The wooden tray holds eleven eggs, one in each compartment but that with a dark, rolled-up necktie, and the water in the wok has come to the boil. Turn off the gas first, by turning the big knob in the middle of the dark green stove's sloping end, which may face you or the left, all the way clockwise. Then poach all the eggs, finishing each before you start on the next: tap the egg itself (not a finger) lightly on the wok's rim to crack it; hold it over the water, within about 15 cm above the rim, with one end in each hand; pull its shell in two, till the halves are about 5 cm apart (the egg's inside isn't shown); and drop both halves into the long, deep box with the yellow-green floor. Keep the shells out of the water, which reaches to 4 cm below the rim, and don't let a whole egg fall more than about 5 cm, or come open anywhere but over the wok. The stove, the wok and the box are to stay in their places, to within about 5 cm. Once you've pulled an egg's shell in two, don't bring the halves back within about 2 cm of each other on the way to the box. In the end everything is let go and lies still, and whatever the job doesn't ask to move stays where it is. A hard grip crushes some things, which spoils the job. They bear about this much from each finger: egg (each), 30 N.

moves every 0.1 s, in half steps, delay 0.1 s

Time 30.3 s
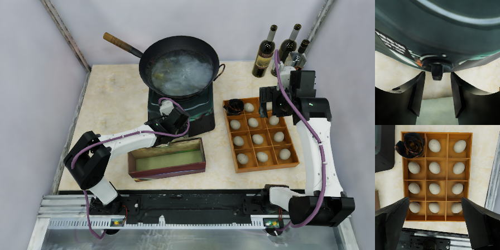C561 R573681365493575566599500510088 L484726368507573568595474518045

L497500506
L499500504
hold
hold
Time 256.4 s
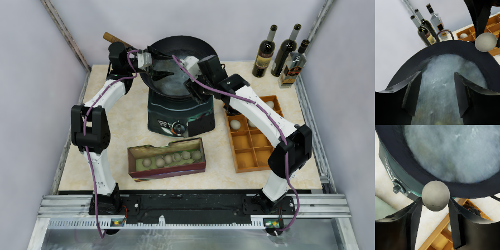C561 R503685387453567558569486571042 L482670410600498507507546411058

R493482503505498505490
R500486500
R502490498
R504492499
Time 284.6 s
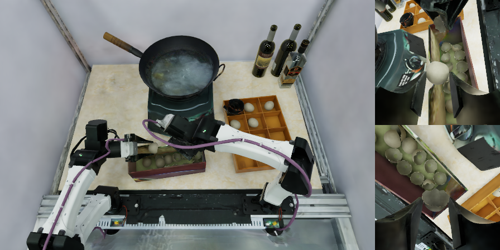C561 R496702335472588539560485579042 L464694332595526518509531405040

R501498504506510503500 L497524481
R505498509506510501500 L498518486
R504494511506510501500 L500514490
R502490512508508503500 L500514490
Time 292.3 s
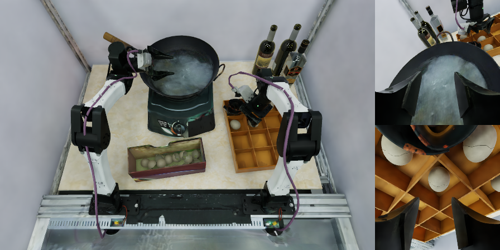C561 R570727377485598512567501574054 L482669409600498506506547412058

L498506500
L498504498
L498504498
L498504498
L498504498
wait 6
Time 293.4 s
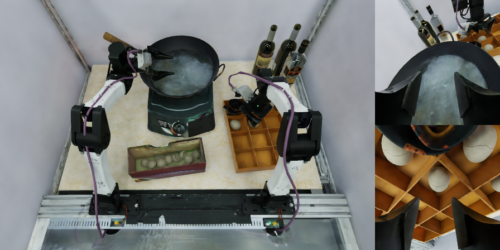C561 R570727377485598512567501574054 L482669409600498506506546412058

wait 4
R504508503500502500500
R505518505500506500500
R505532505500506500500
R505542505498506500500
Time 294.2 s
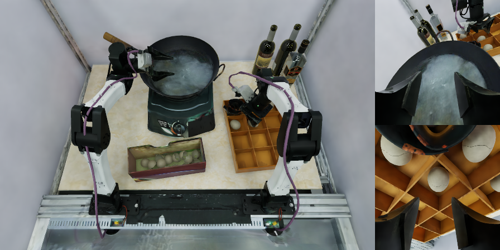C561 R570727377485598513568500574054 L482670409600498506506546411058

R504550501496506499500
R502544498496506499500
R502540498
R502534498
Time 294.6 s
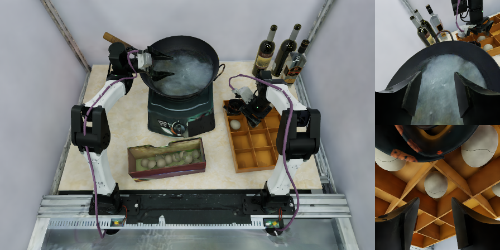C561 R570731378485598513568500573054 L482670409600498506506546411058

R502534498
R503538496
R501538494
R501538494
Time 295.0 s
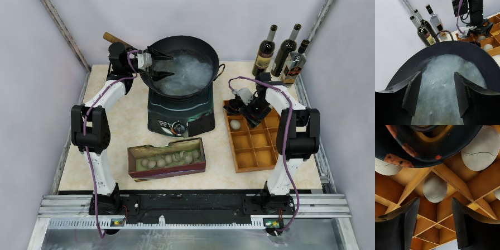C561 R570734378485598514568500573054 L482670409600498506506546411058

R501530494
R503524496
R501520494
R501518494
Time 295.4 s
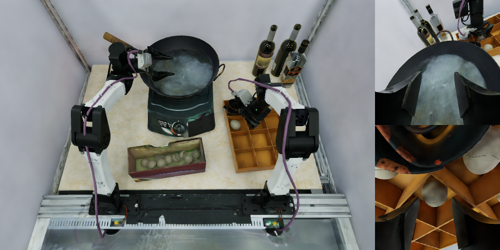C561 R570736378485598515568499573054 L482670409600498506506546411058

R501518492496504499500
R501518492494504499500
R501518492494504499500
R501512494
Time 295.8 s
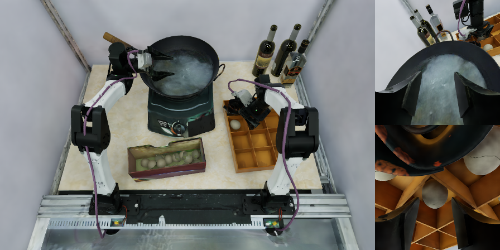C561 R571737378486598514569500572054 L482670409600498506506546411058

R501504496
R501502496
R500502498
R501502496
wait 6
R500502498500500500492
R500502498500500500492
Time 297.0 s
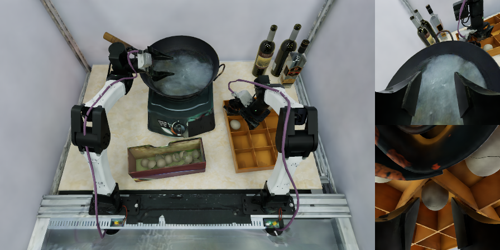C561 R571738378486598513570500572052 L482670409600498506506546411058

R500500500500498500484
R499494508502498500484
R499492508502498500487
R500500500500500500490
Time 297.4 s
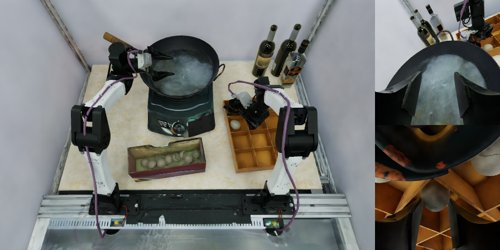C561 R571739376486598512570501571040 L482670409600498506506546411058

R500500500500500500492
R500500500500500500492
hold
R500486500
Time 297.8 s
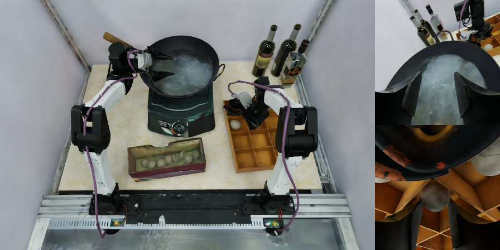C561 R571739376486598512570501571039 L482670409600498506506546411058

R500474500
R500446502
R501420506
R496386514506500501490
R494366513510498502490
R467354505515498506490
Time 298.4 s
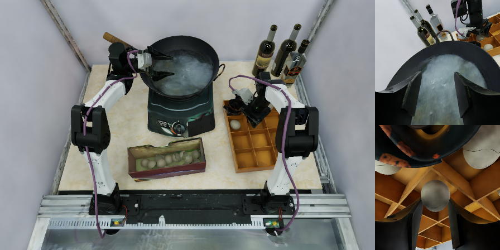C561 R571732378486598511570502571039 L482670409600498506506546411058

R441350499520496511490
R412352494526496516490
R388358494527494520490
R375366496528496525490
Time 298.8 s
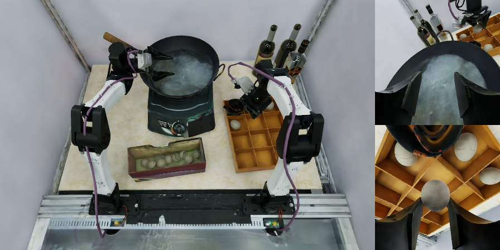C561 R565715379484597518570498572039 L482670409600498506506546411058

R374370500532498527490
R374374502534500530490
R372374504536500530490
R377382509538498530490
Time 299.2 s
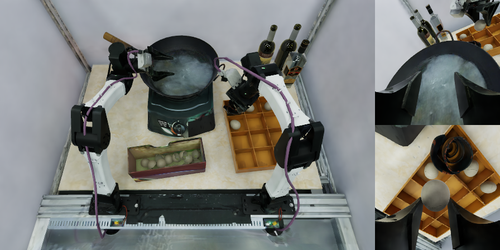C561 R548701379476593527568496573039 L482670409600498506506546411058

R387392512538500528490
R396400516538500528490
R400402521540502529490
R397400526542502529490
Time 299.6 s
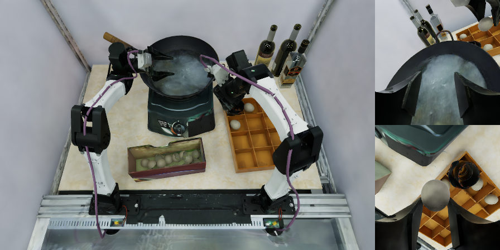C561 R532694378467588534567496574039 L482670409600498506506546411058

R396398528546502530490
R394398528548500530490
R398400528548502530490
R408404528544502529490
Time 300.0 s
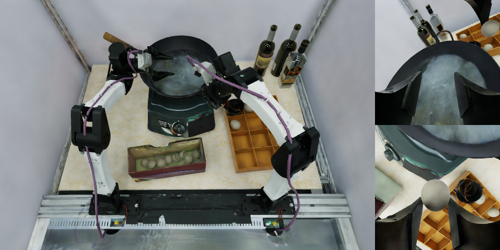C561 R518689379461581543566493575039 L482670409600498506506546411058

R423412526540502527490
R442432531533504523490
R454446533529504521490
R462458533525502518490
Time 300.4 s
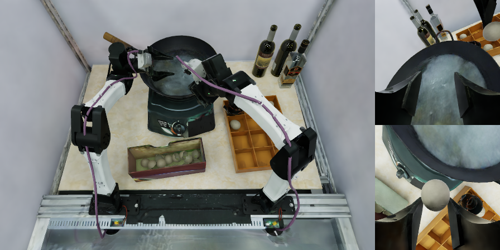C561 R508685381455574551566490574039 L482670409600498506506546411058

R465470531522502516490
R466474525518500513490
R466476525518500513490
R466480525517498511490
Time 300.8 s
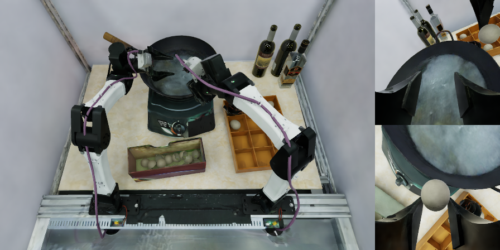C561 R506684384453570554568489573039 L482670409600498506506546411058

R466484525515498510490
R468486521515498510490
R471480518515498510490
R473474514515498510490
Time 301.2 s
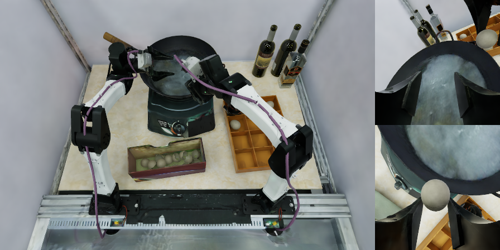C561 R504686386453569555568488573039 L482670409600498506506546411058

R476470512515498510490
R476470512515498510490
R476470510513498508490
R478472509513498508490
